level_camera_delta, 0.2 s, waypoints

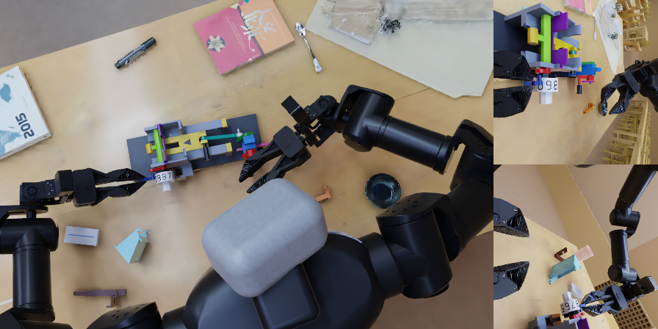R 1 1249 157, -76 20 -62, -48 46 74, 33. L -257 1290 171, 90 40 18, 20 0 -98, 6. Camera 1403, 0 99 16, 100 0 0

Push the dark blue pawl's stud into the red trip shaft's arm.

R500500500500500500501 L500500503500500500494
